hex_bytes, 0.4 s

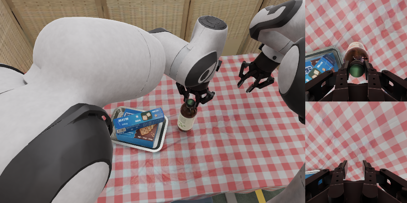R 374 651 546, -30 95 -10, 83 21 -51, 31. L 144 622 450, 0 100 2, 87 1 -50, 27. Camera 837, 0 81 58, 100 -1 0

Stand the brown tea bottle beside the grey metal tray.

800800800800800800A21803804820800800800FF1
